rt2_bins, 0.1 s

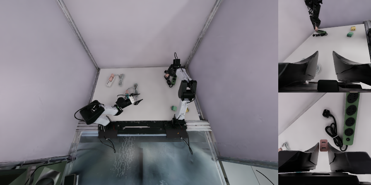R 523 -298 135, 65 4 -76, -36 -86 -36, 26. L 224 7 170, 44 -90 6, -85 -44 -30, 48. Camera -190 -9 958, 50 3 -86, 0 -100 -4

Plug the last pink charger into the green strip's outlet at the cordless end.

0 141 112 129 111 119 126 220 128 128 128 128 128 128 105
